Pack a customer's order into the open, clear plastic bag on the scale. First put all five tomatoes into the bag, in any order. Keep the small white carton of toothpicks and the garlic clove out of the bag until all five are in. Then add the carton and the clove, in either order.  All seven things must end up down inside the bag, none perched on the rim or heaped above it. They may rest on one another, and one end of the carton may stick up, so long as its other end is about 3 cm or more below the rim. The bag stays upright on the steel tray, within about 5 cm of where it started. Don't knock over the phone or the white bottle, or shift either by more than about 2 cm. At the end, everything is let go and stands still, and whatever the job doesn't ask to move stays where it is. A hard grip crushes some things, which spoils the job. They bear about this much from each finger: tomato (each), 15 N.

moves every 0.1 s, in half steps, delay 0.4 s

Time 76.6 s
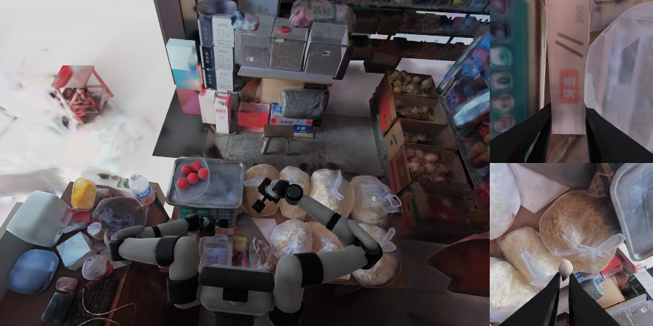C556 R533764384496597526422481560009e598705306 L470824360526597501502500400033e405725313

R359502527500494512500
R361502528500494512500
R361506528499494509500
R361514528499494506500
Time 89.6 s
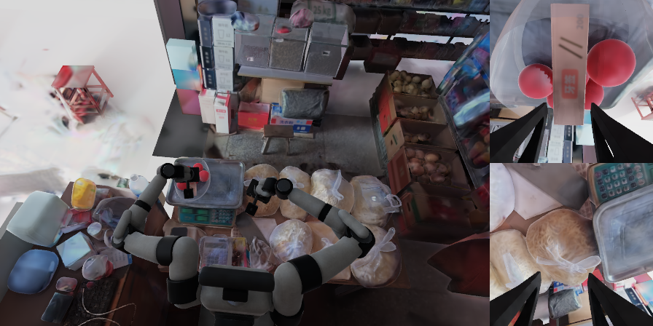C556 R523762380495598521410487542048e593697311 L443778415498591542400501491047e406723319

L476482446
L489492475
L494498490
hold
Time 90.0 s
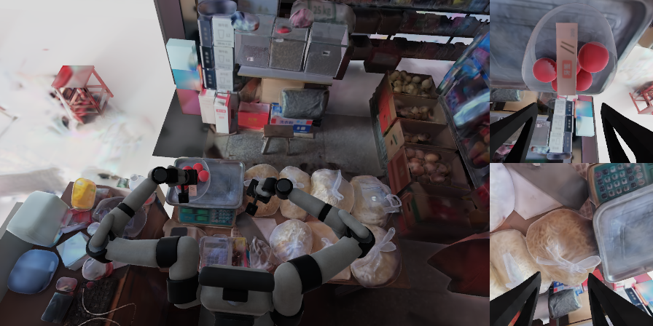C556 R523762380495598521410487542048e593697311 L441763401497589545400501492068e398706308

L504502500
L505502499
L504502498
hold
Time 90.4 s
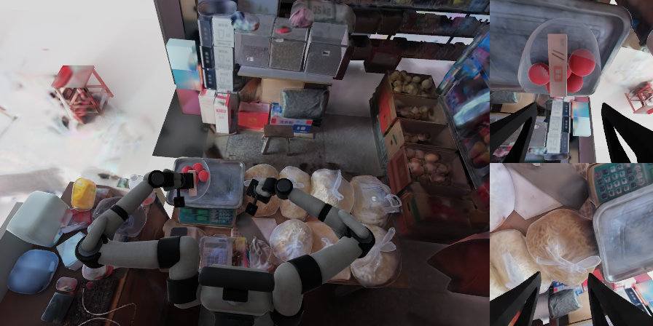C556 R523762380495598521410487542048e593697311 L438760397495590544400499490068e397697303

hold
hold
hold
hold
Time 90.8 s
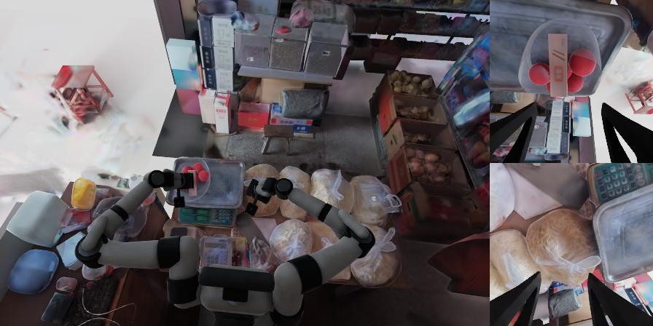C556 R523762380495598521410487542048e593697311 L438760397495590544400500490068e397697303

hold
hold
hold
hold
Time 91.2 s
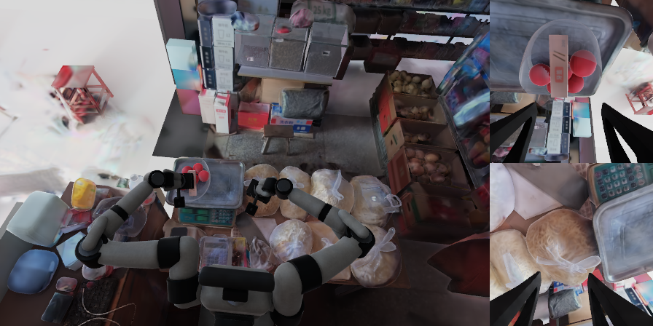C556 R523762380495598521410487542048e593697311 L438761396496590544400500491068e397697303

hold
hold
hold
hold
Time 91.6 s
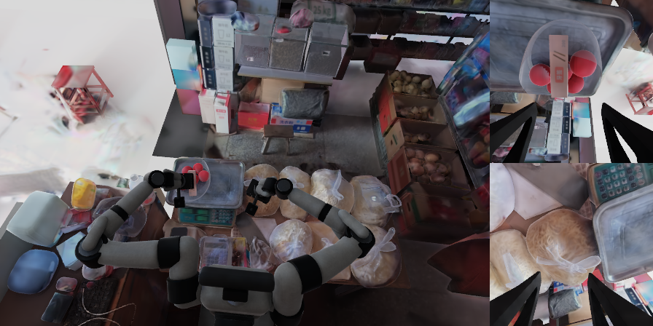C556 R523762380495598521410487542048e593697311 L438761396496590544400500491068e397697303

done
